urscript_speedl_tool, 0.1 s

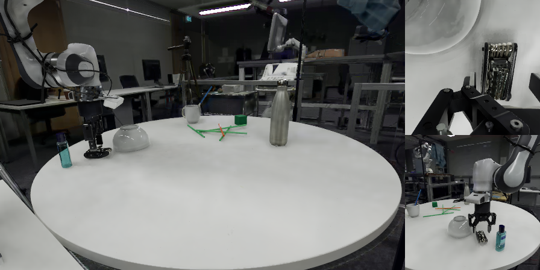R -393 258 772, 0 100 0, 14 0 -99, 69. Camera 300, -1 28 96, 100 3 0

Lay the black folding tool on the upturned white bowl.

speedl(in_tool([0.001, 0.001, 0.033, 0.00, 0.00, 0.00]), a=5)
rq_move(52)
